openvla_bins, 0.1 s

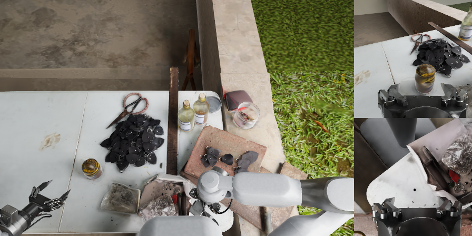R 108 354 1043, 1 48 88, -81 -51 28, 88. L -460 267 1001, 32 -39 86, 92 34 -19, 88. Camera 1181, -1 -48 -88

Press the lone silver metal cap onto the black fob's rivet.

128 128 128 128 128 128 255 128 128 128 128 128 128 255
